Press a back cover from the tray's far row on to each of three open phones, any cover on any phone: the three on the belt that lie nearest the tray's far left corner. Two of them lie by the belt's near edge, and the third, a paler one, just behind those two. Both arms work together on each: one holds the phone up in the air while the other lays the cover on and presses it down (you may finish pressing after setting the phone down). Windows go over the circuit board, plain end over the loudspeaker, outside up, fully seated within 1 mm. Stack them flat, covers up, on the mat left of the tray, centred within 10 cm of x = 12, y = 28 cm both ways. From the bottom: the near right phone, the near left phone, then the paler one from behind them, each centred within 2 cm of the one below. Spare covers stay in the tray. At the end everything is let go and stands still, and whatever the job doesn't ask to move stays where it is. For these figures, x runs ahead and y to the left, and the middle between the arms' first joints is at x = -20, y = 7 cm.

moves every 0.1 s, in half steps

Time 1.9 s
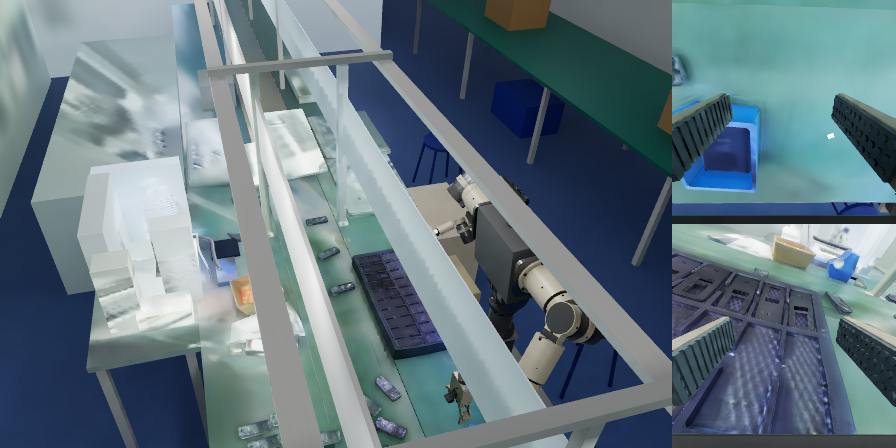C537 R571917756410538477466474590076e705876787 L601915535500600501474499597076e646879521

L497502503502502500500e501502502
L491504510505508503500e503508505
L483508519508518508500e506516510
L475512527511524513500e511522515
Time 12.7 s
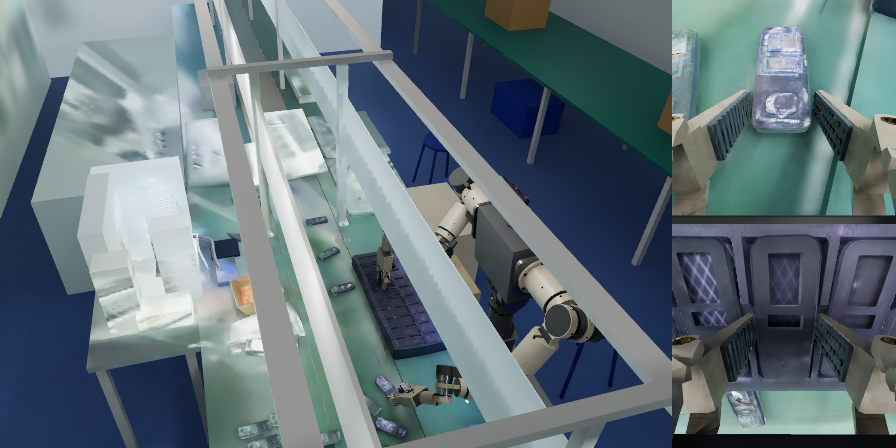C537 R550932713496600495529496404046e603889735 L552941575458571557580500559048e647893545

R500500500500500500487 L500500500500500500483
R500500500500500500487 L500500500500500500489
R500500500500500500487 L500500500500500500489
L500500500500500500489
R502490500 L500490500
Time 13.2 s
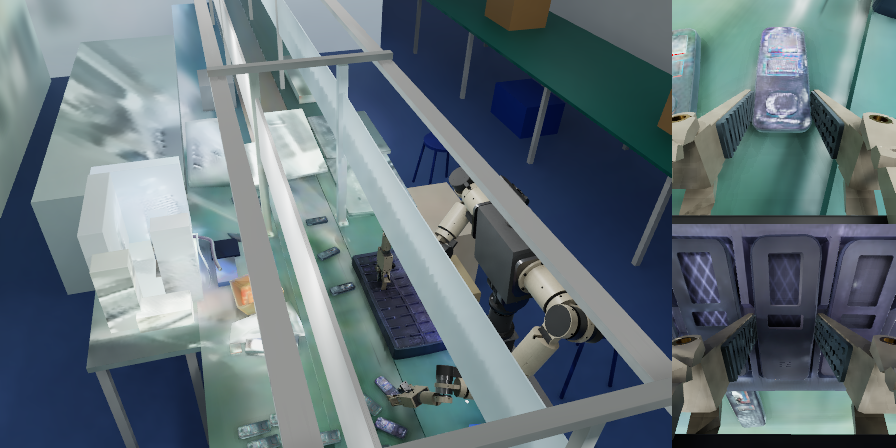C537 R550931714496600495529497404046e602889735 L552940575458571557580500559045e647893545

R502478500 L500480500
R505476497500494500490 L500474502
R508480494500488500490e484496515 L500476502
R511486488500478500490e485498521 L501478506500502500490
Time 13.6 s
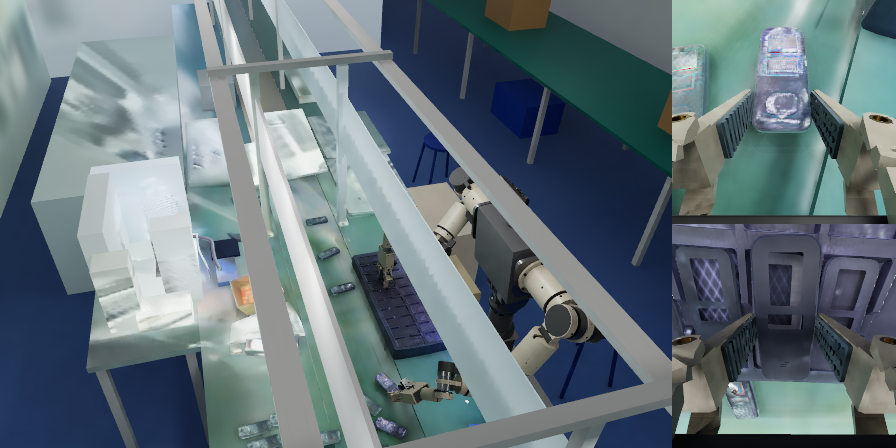C537 R552927712497600495536496407046e600888735 L552935575458571557581500559045e646892545

R513492489502470500490 L503480513
R516494483502468500490 L503482515500504500490
R518494484502468500490 L504484517
R518494484502468500490e490498514 L504482517500504500490
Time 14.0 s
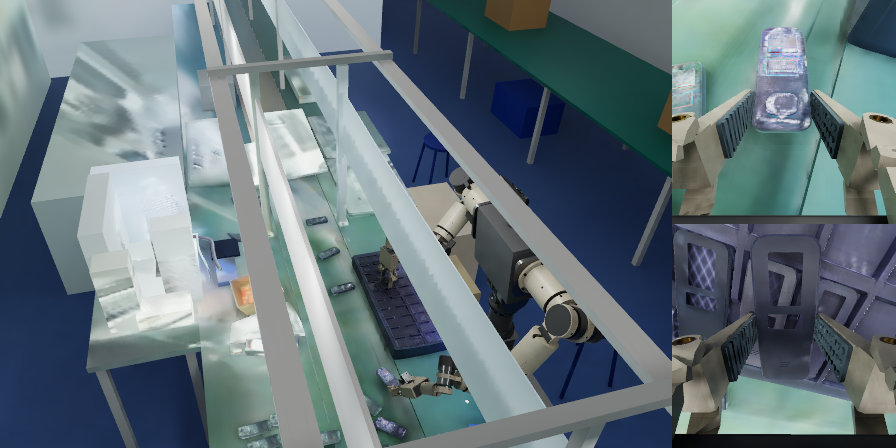C537 R555925709498600495557497418046e600887736 L553932579460571558582500557045e645892546

R516496483502468500490e487498519 L504484517
R515496487504468501490 L502484517500502500490
R518494484502468500490 L504484517500504500490
R517494481502468500490 L504484517
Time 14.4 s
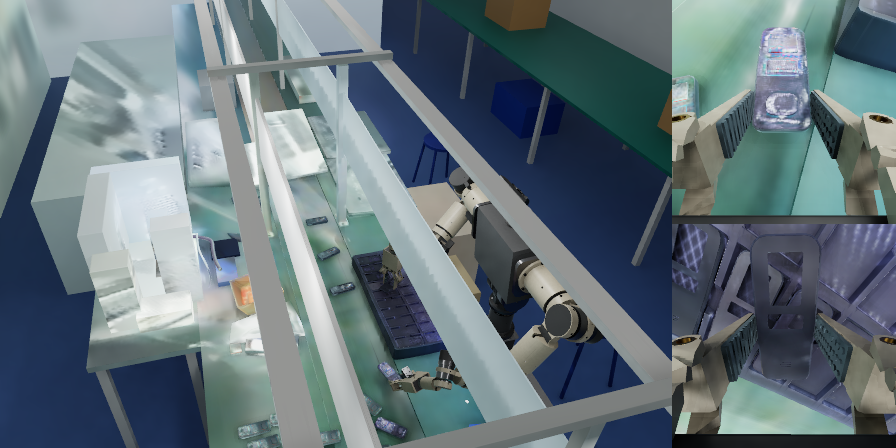C537 R559924705498600496575499434046e598887738 L554928583461571559584500555045e644891547

R516496483502468500490e487494511 L502484517500504500490
R518496484502468500490e484494517 L504484517
R516494485502468500490 L504482517500502502490
R516494483502468500490 L504484517500504502490
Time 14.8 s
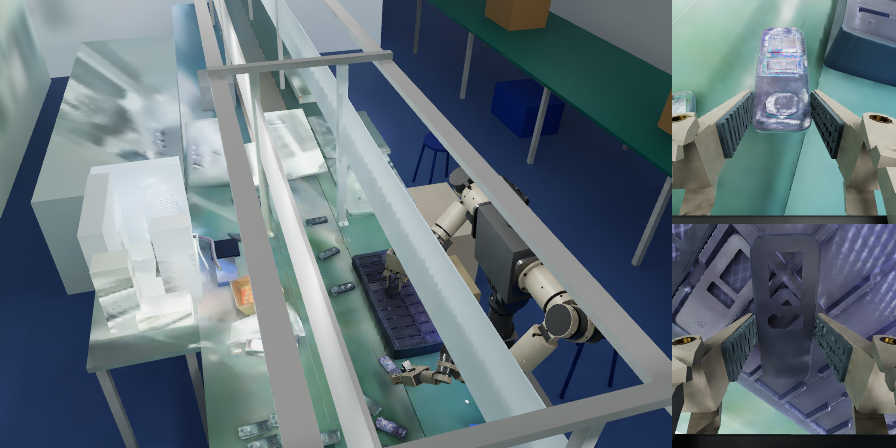C537 R563923701499600497589499455046e596885739 L555925586462571560585500553045e644891549

R516494483502468500490 L504486517
R516494483502468500490 L502484519500502500490
R516494483502470500490e483488510 L502484517500504500490
R511498490500482500490e481490518 L502490509
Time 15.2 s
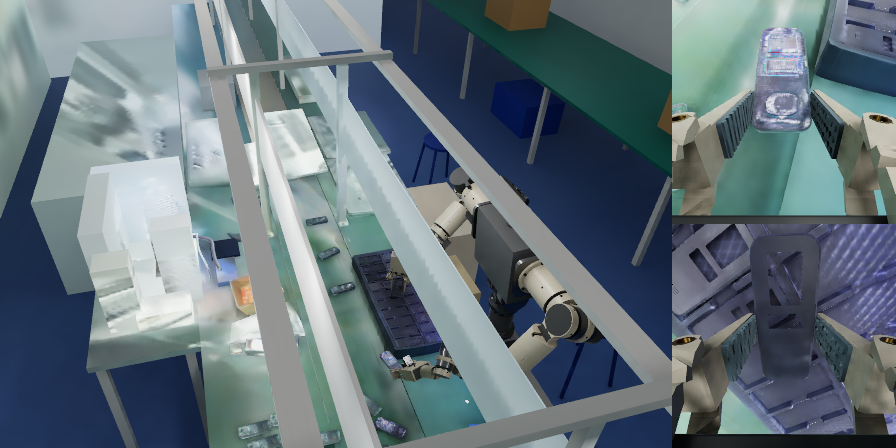C537 R567922698500600498597500476046e595884739 L556922590464571561586501551045e642890550

R507494496502480500490 L502490511
R513488489502470500490 L504484515500502500490
R512484486502468500490 L504482517500504500490
R511482488502470500490 L503482515
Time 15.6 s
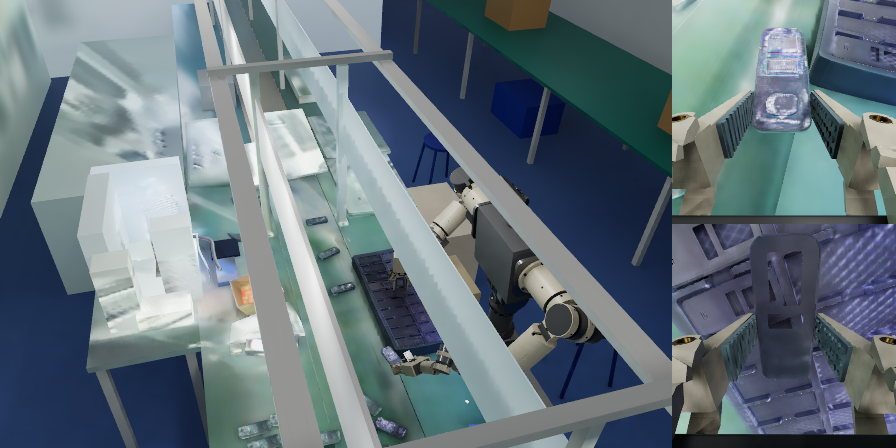C537 R569920696500600499600500497046e592881739 L557919593465571562587500549045e641890551

R511480488502470500490e479478503 L503482515500504500490
R511480488502468500490e476474506 L503480515
R508480492502468500490 L503480515500504500490
R509480488502470500490 L503480515
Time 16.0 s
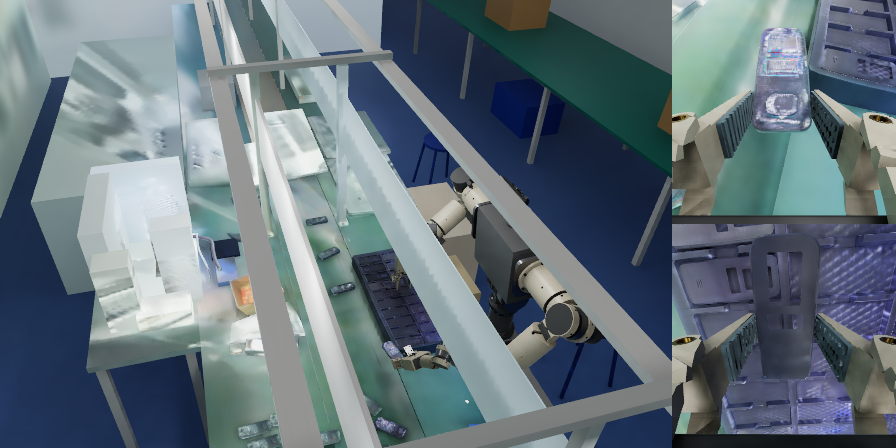C537 R571915693500600501598500521046e589877739 L557915596467571562588500547045e640888552

R506488493500484500490 L502488509
hold
hold
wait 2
L499504512e497500503
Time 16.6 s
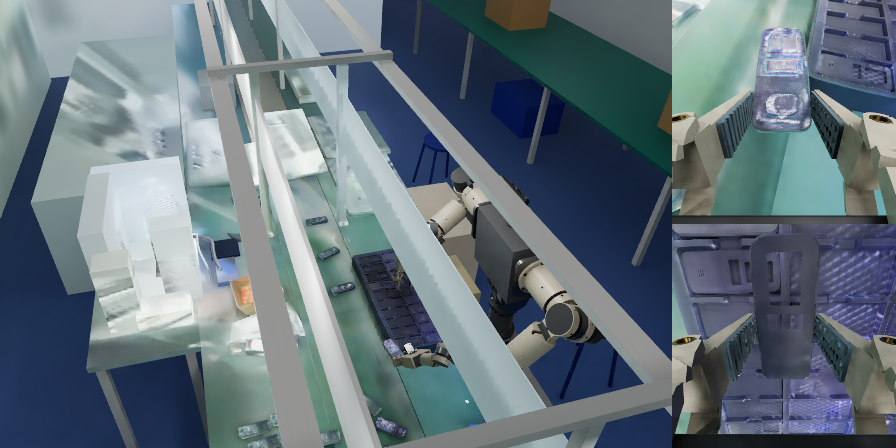C537 R572914692500600500597500525046e588876738 L557914597467571563589500546045e639888553

L501512548501504496490e496500516
L504522594499508494490e491498531
L511528634499510494490e491500545
L522530664501512496490e492502558
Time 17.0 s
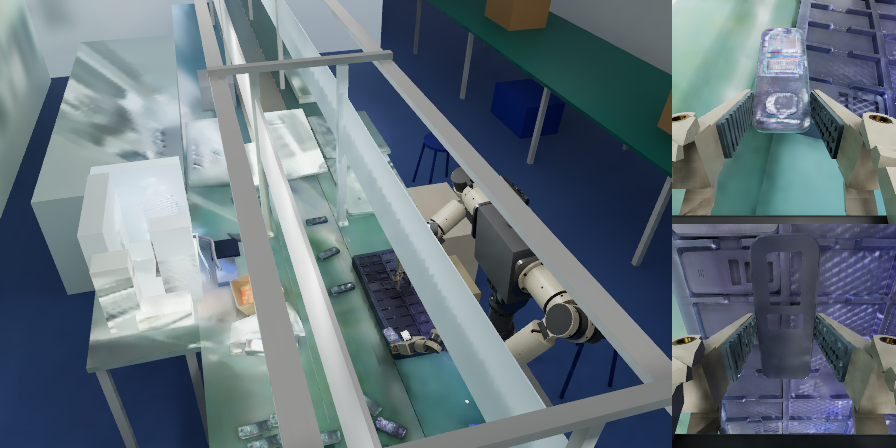C537 R572914692500600500597500525046e588876738 L559919620473572564591497541045e637888560

L534526681500514498490e493498564
L545518686500516500490e492494568
L553508680501516502490e494490566
L557500664503514505490e498490561
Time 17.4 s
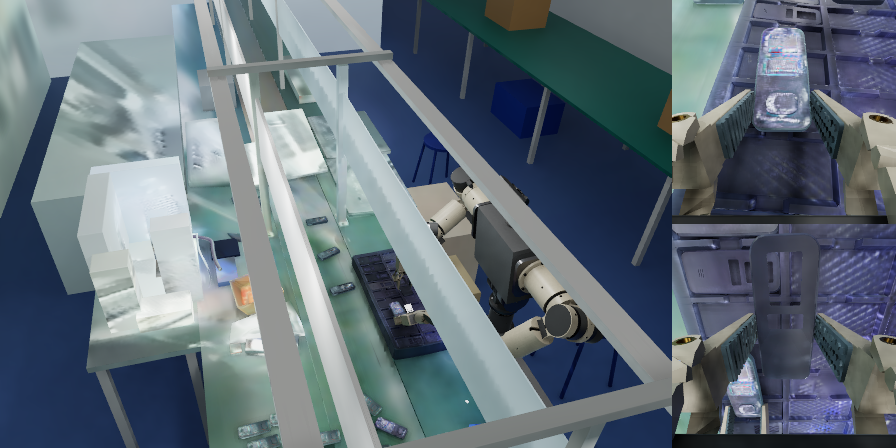C537 R572914692500600500597500525046e588876738 L568921659479571568595498531045e636887573

L553494638502512507490e499490553
L545492602501510504490e500490543
L529494560501506502490e500492525
L509498523e500498508
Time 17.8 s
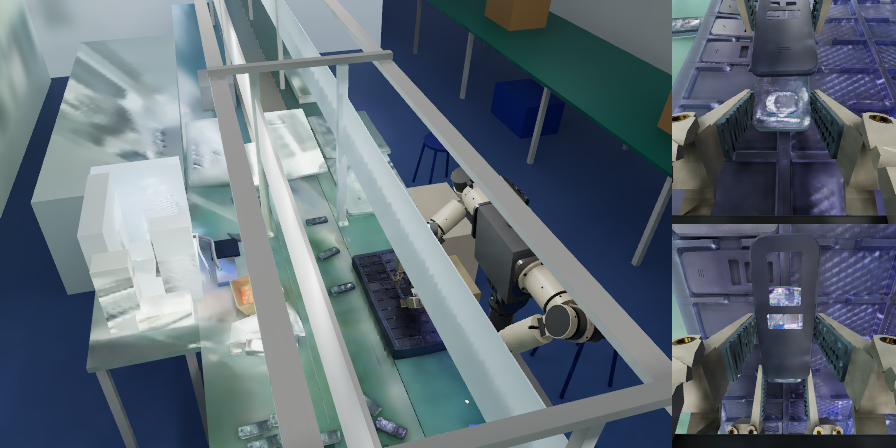C537 R572914692500600500597500525046e588876738 L576920678481569570597500526045e636885581

hold
hold
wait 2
R503500488496500501490
R505502479491502502490
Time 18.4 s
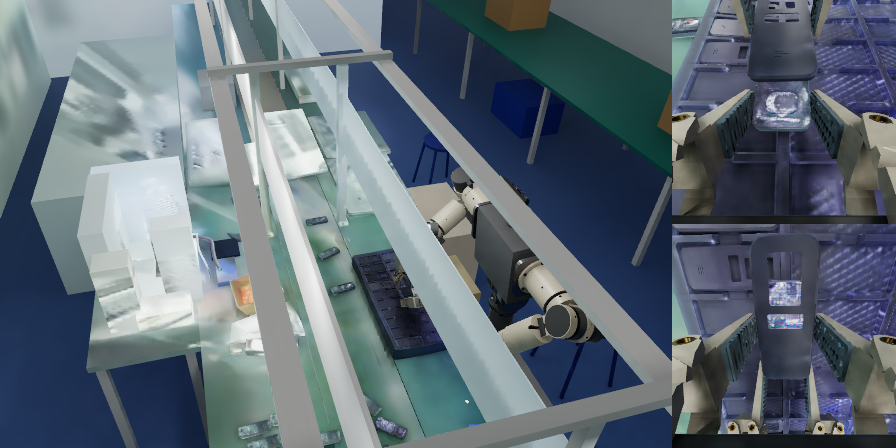C537 R572915691499600498597501525046e589876738 L576920678481569570597500526045e636885581

R506502477492502500490
R508502475492502500490
R507504481
R503508488e492494506
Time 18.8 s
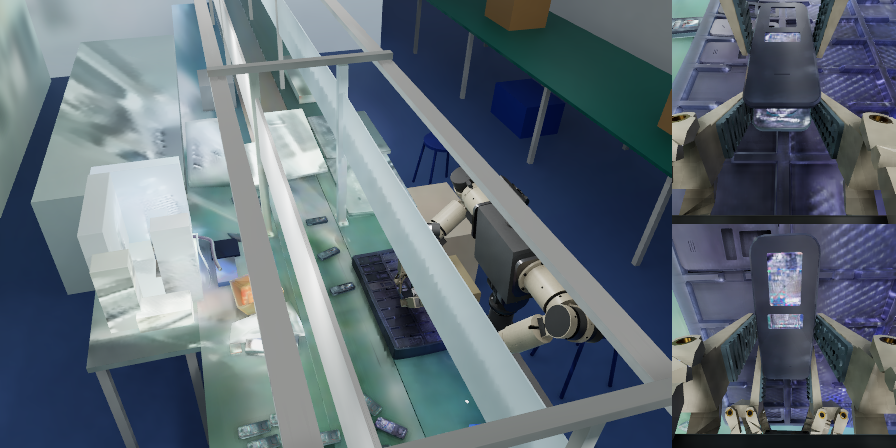C537 R574915686499600494597502524046e590877738 L576921678481569570597500526045e636885581

R502508492e490492506
R502506492
R501504494
hold
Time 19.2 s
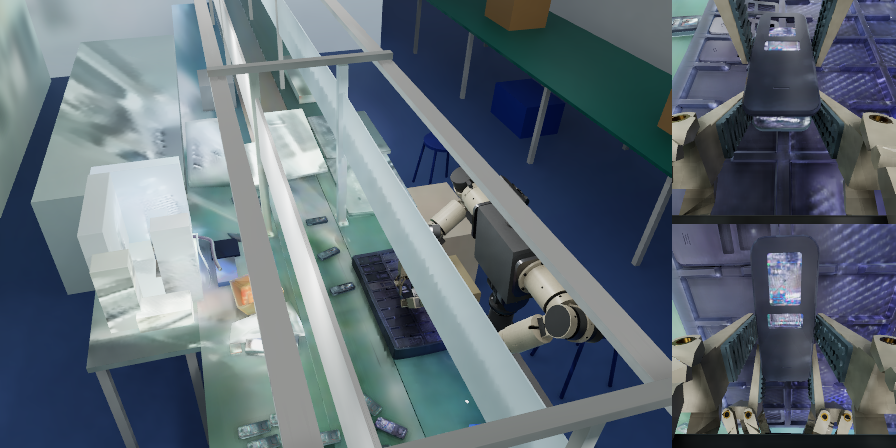C537 R574916685499600494597502524046e589877738 L576921678481569570597500526045e636885581

R500500498500500500514
R500500498500500500507
hold
hold
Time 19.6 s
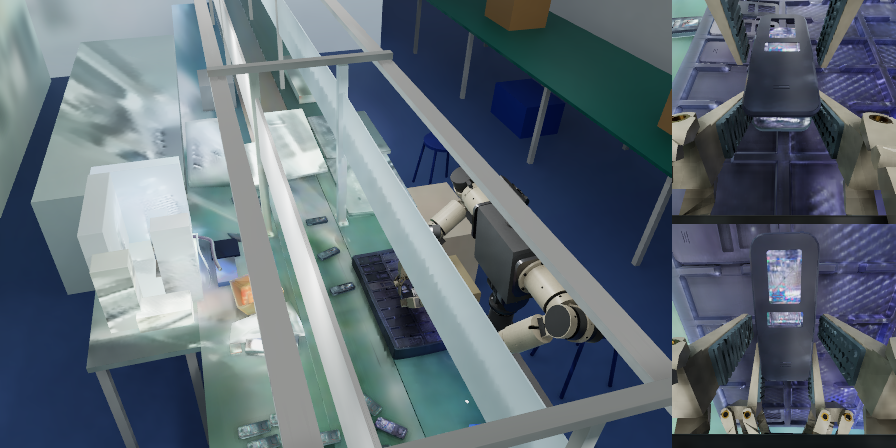C537 R574916685499600494597502524053e589876738 L576921678481569570597500526045e636885581

hold
hold
R500488500502498500500
R500476498504498499500
R499482498
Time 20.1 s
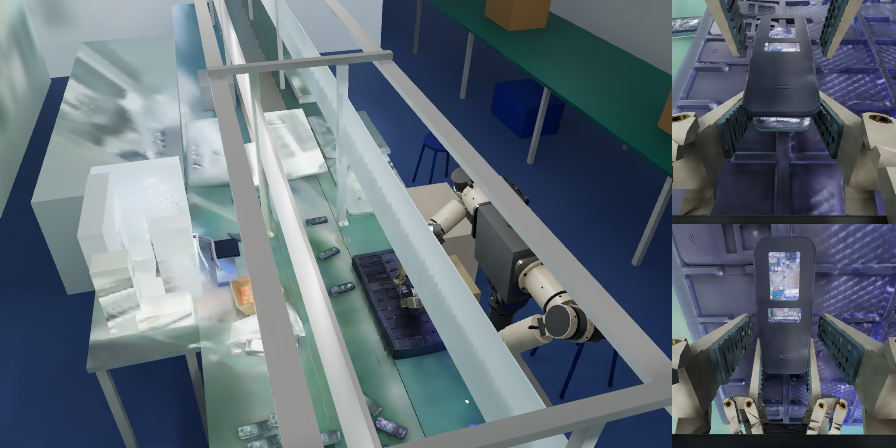C537 R574914685500600495597502525053e588874736 L576921678481569570597500526045e636885581

R499492494502500500487
R503498488504500501487
R503498486504498501479
R503498486502498500487
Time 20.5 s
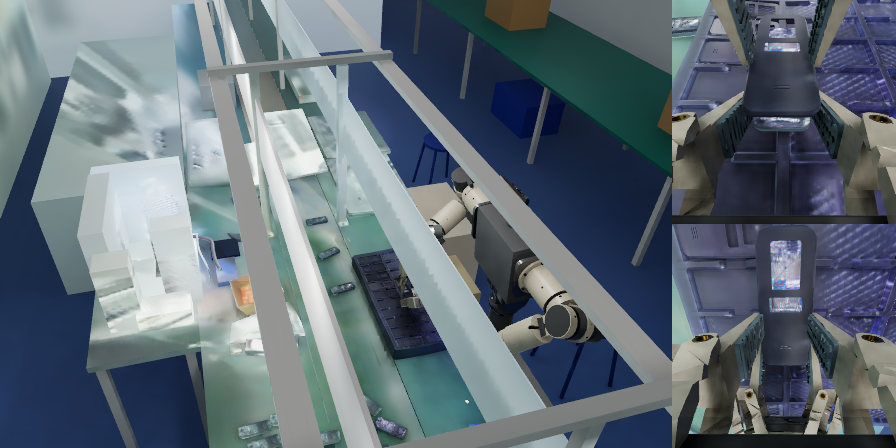C537 R574913683499600498597501525033e588872733 L576921678481569570597500526045e636885581

R503498486502500500479
R505498487504500501486
R502502492502500500491e494490499
R500508498e494496507
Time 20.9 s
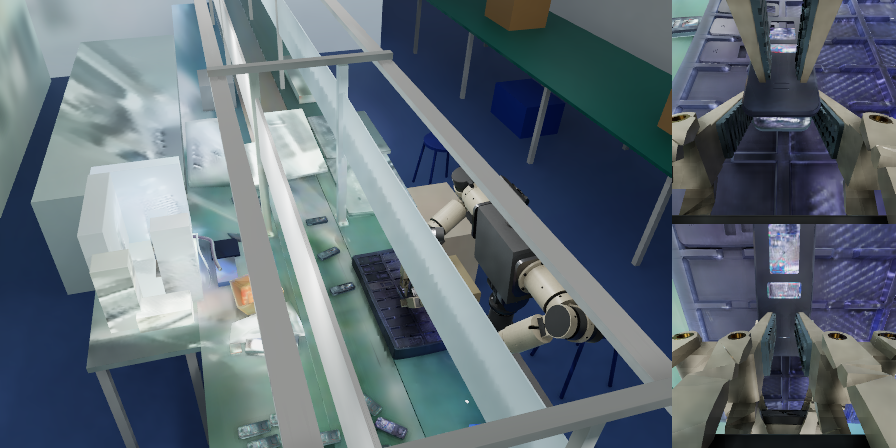C537 R575913680499600499597501526016e588870732 L576921678481569570597500526045e636885581

R498510501
R500510502
R500510502
R500510502
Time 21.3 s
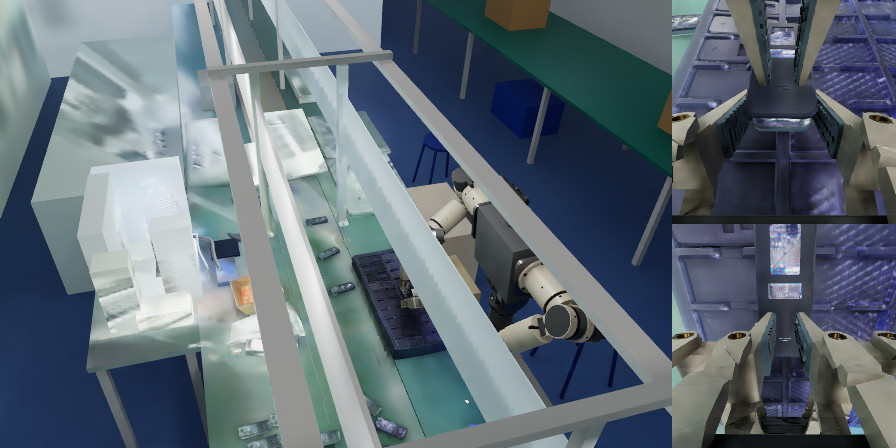C537 R575915680499600499597501526016e588871733 L576921677482570569597500526045e636885581

R500510502
R500510500
R500512500
R500512502
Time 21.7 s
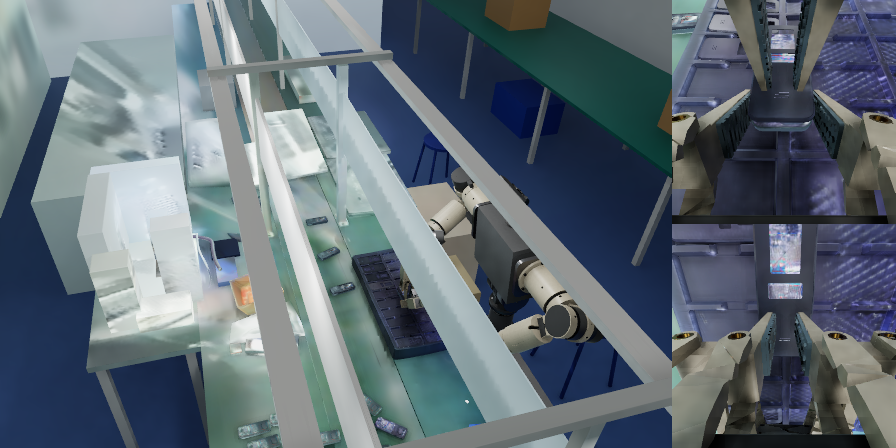C537 R575917680499600498597502526016e589872733 L576921677482570569597500526045e636885581

R500510502
R500512502
R500508502
R499508504
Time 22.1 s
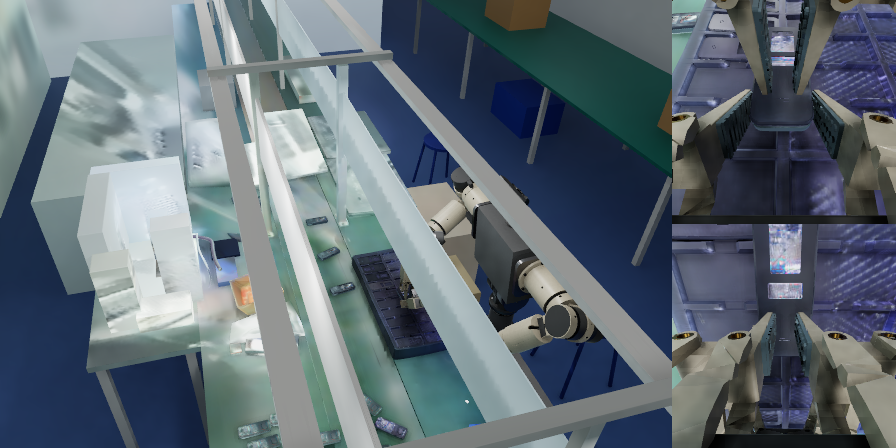C537 R575918680499600498597502526016e589873733 L576921677482570569597500526045e636885581

R499496504
R499484504
R499478506500500500518
R498478508500500500518
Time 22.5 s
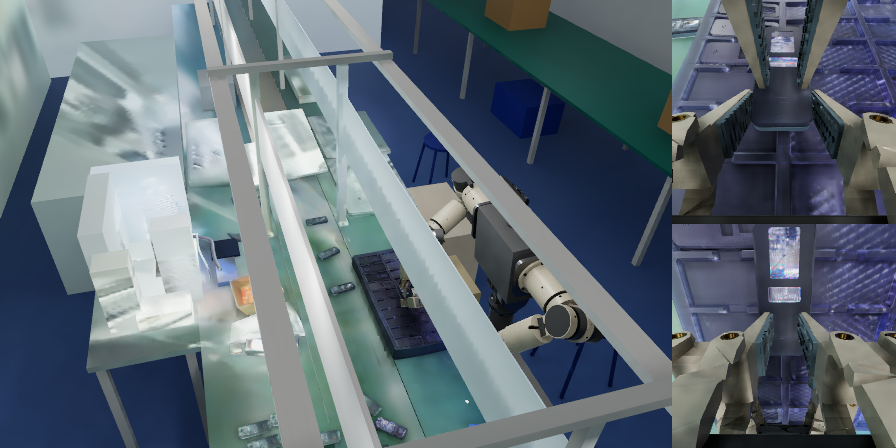C537 R575915681499600499597501526026e588872733 L576920678481569570597500526045e636885581

R496478507500500500530
R496478507500500500519
R499488506500500500512
hold
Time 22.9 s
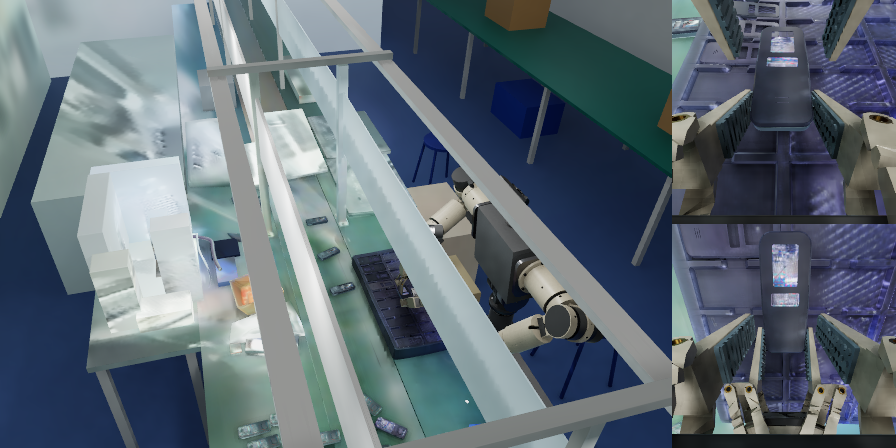C537 R574912683499600499597501526050e587870733 L576920678481569570597500526045e636885581

hold
hold
L499500494e500500498
L497502477500500498490e504506493
L494502455501498494490e508512485
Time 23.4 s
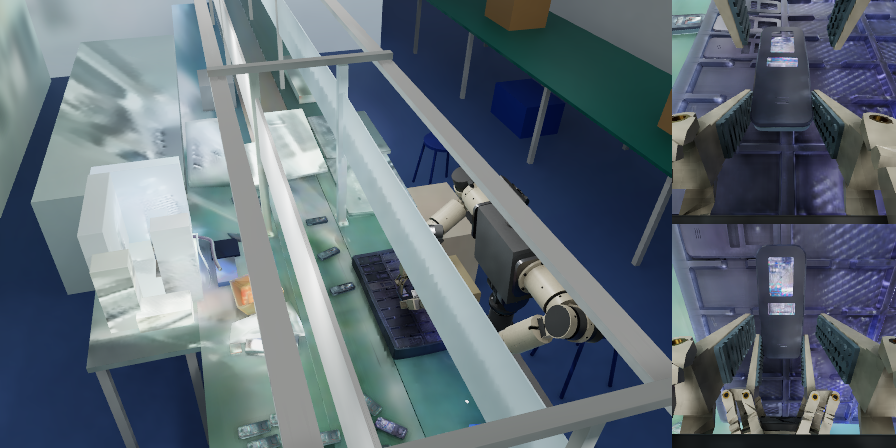C537 R575912683499600499597501526050e587870733 L575921674482569570597499526045e637886580

L491502434504496493490e511516478
L490504415504496491490e515522471
L492504397506496491490e518522467
L493502383508496494490e525526463
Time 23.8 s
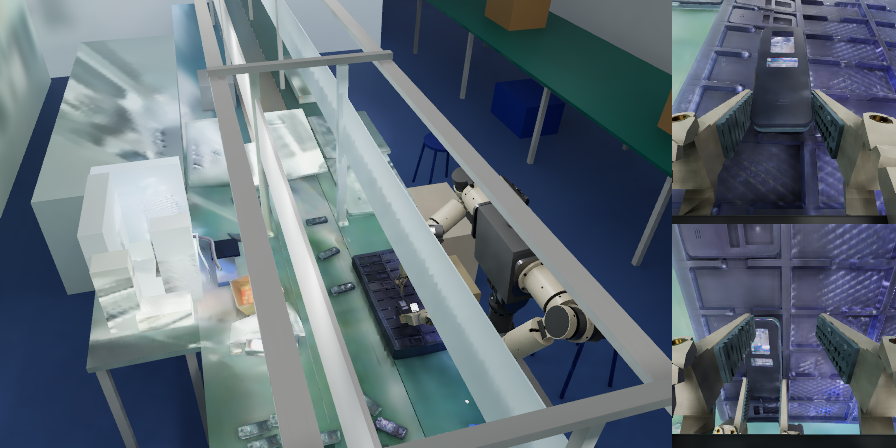C537 R575912683499600499597501526050e587870733 L574921654484568572596492528045e641891573

L499502370505496495490e528526461
L505502359505494497490e530526460
L513502355506494501490e536526461
L521502355503494505490e536524463
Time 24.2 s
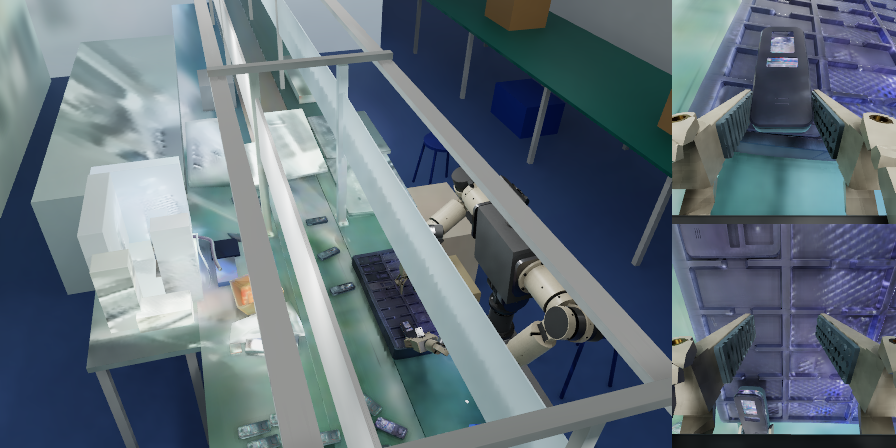C537 R575912683499600499597501526050e587870733 L576921623482565574595490531045e647896565

L528500361501496506490e535520465
L534502368500496508490e533518467
L539502380498496510490e533516473
L539502398496496509490e528512478
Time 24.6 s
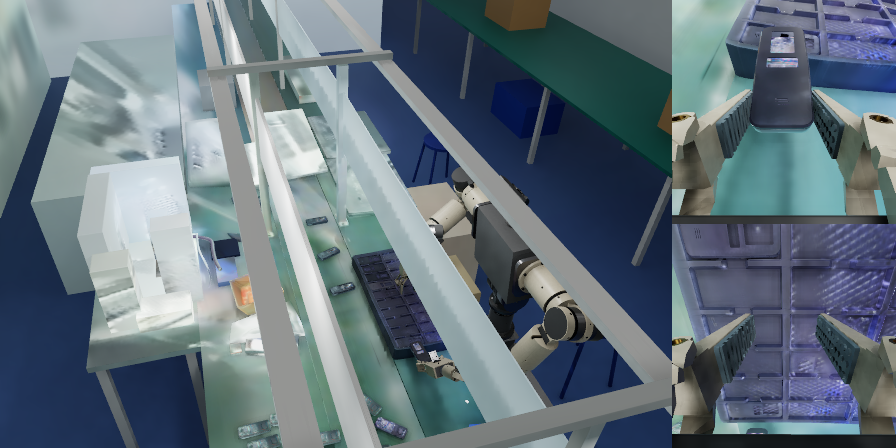C537 R575912683499600499597501526050e587870733 L584922596477565573594497533045e654900559

L534500420494496507490e523508481
L527500441495498505490e516506485
L516500467e508502492
L507500487e505502497
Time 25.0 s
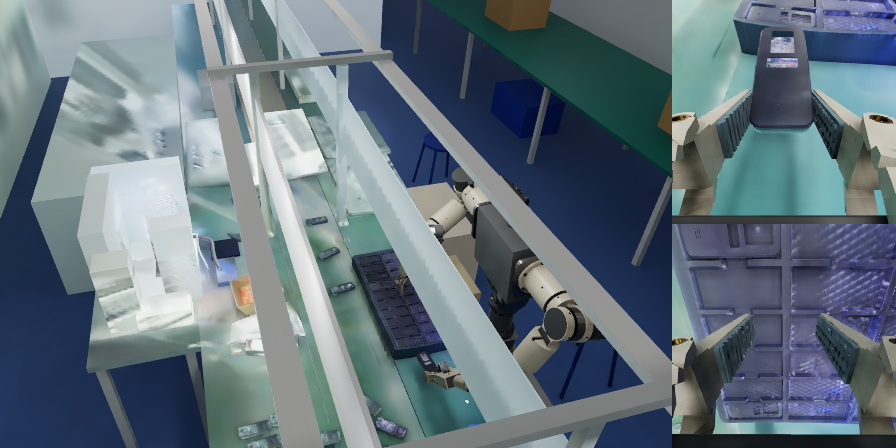C537 R575912683499600499597501526050e587870733 L588922586474566570594500535045e657901556

hold
hold
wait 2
R495504503500510500500 L500510500
R490508508500522500500 L500520500
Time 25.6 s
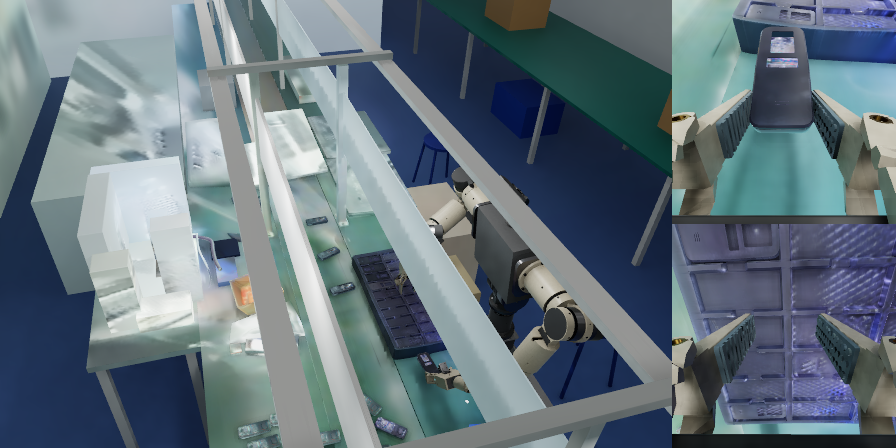C537 R574912683499600499598501520050e587871733 L589923586474566571594501534045e658901556

R489508510500526500500 L500524498
R489508510500526500500 L501524496
R489508510500524500500 L501524496502500500490
R489508512500524500500 L500524498
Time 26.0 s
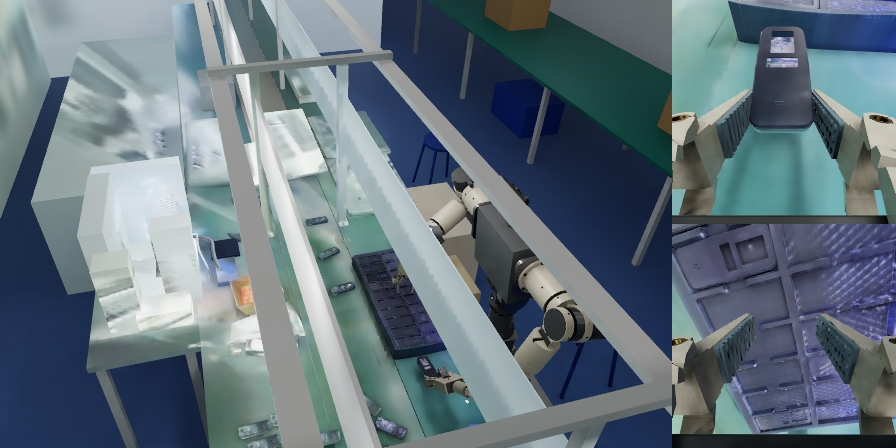C537 R571914685499600499600501501050e588872735 L589928585473565571594501534045e660902556

R487508511500526500500 L500524498
R487508509500526500500 L500524498
R489508510500524500500 L501524496e502502507
R489510510500524498500 L501524496502502500490e502500507
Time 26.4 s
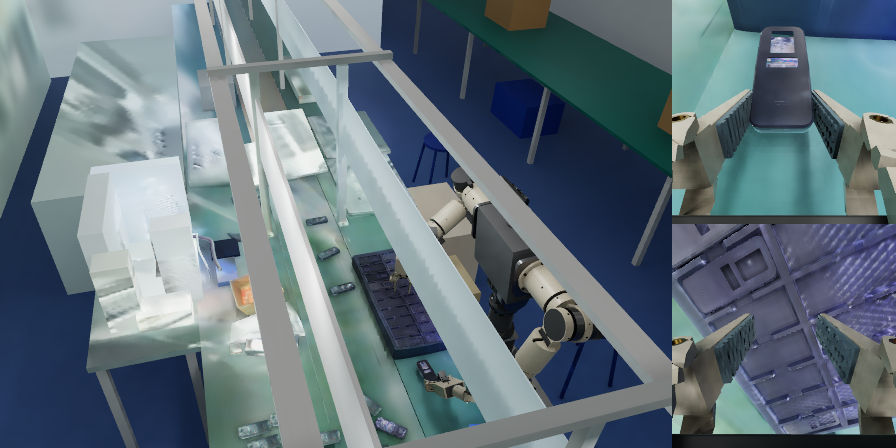C537 R569916688499600500598501481050e588874736 L589933585474565571594501534045e662903557

R489510510499526498500 L500518500
R489508510498526500500 L500512500
R489508510500526500500 L500510500
R489508510500526500500 L500510500
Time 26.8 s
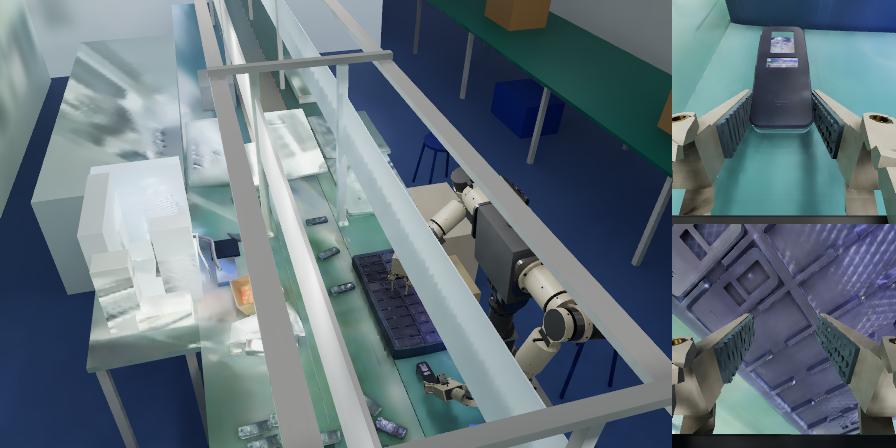C537 R567917690499600499593500462050e589876737 L589936585474564572594501533045e662903557

R489508510500524500500e495502513 L502510500
R487508509500524500500e495500513 L502510499
R487508511500524500500 L500506498
R489508512500526500500
